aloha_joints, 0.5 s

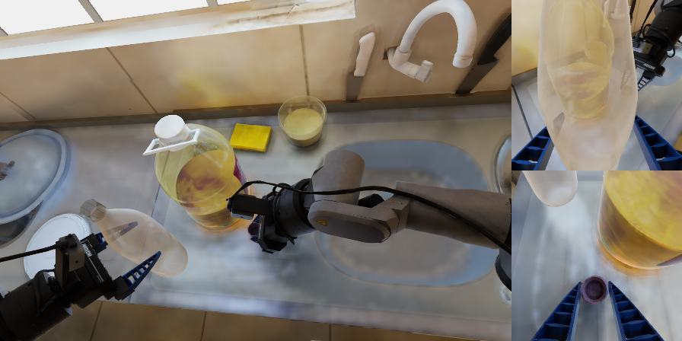R joints -82 -31 71 -91 94 -48 75, 351 168 42, 0 64 -77, 100 0 0, 35. L joints 15 32 60 -118 111 89 142, 281 360 167, 73 -60 -33, -64 -77 -1, 83. Camera 150 1 706, 46 24 -86, 11 -97 -21
[0.266, 0.562, 1.050, -2.051, 1.944, 1.561, 2.480, 0.82, -1.428, -0.547, 1.240, -1.597, 1.636, -0.839, 1.306, 0.34]

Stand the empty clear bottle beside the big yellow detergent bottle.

[0.266, 0.560, 1.042, -2.040, 1.935, 1.566, 2.487, 1.00, -1.428, -0.547, 1.240, -1.597, 1.636, -0.839, 1.306, 0.00]
